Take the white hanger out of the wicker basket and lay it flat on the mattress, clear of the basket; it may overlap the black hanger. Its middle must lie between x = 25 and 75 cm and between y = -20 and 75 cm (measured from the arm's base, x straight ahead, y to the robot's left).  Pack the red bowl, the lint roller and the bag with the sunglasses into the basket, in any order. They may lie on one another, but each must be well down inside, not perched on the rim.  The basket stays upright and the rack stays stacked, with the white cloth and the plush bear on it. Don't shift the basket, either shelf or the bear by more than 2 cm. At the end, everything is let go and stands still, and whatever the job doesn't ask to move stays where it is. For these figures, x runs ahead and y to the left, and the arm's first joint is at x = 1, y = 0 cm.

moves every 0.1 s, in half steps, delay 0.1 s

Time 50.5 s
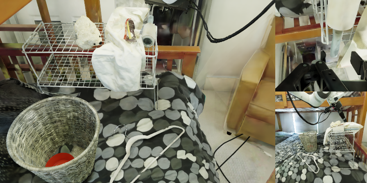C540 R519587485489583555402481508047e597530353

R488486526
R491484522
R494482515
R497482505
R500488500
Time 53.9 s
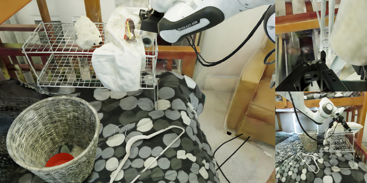C540 R515607497490570571402482505047e586539359

R487496513506502501460
R487498513506502501460
R489498512506502499460
R491500510504500499464
R494502509504500499465
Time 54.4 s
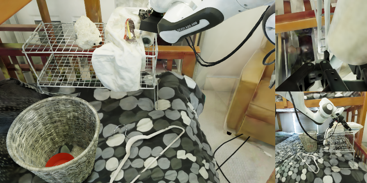C540 R514607498490569572402481505036e586539359

R496502507502500500465
R497502503
hold
hold
hold
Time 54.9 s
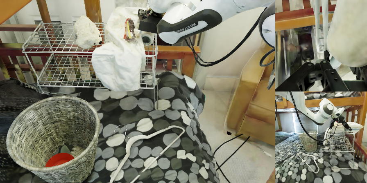C540 R513607499490568573402481505036e585540360

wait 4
R505482497
R509464498
R517438498
R526414496
R534400494
R540394489
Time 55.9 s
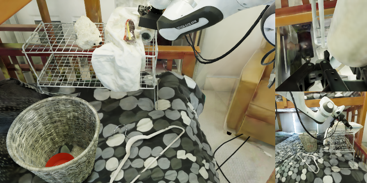C540 R513603500490566574402480505036e586539360

R532422487495498497490
R522452485495498497490
R514478485495498497490
R510492486493496496490
R508494485493496496490
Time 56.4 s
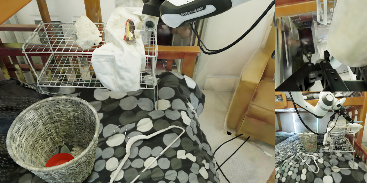C540 R517590500491566575402480506036e590536357

R507494487494496499490
R509490490
R508490492
R508494492
R504498493
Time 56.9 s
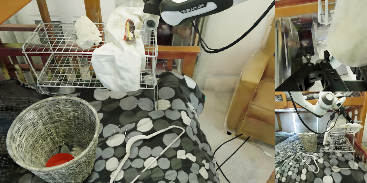C540 R517590500490567573402481505036e591535357

R501504494
R501506496
R500506500
hold
hold
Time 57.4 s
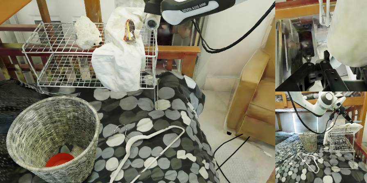C540 R518590499490568573402481504036e592534357

hold
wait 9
R488496472493504502490
R477492443488506507490
R460486400479508511490
R450482367470510513490
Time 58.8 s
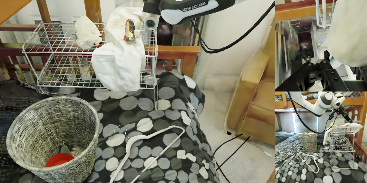C540 R516589496489569571402479505036e592534355

R449482344465512516490
R453482337463512516490
R457486337463512516490
R458492342465514516490
R457500346465514516490
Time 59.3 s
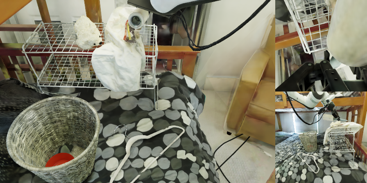C540 R503584470484580557406470515036e597529348

R454506347465514516490
R452514349466514514490
R449518352466514514490
R444524355468514513490
R443530359468514513490
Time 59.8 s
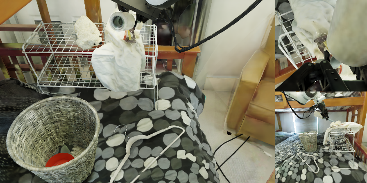C540 R491584443477588541410464526036e600526342

R440538362471516511490
R440542366471516511490
R439548370471514510490
R436552374471514510490
R432556379473514510490
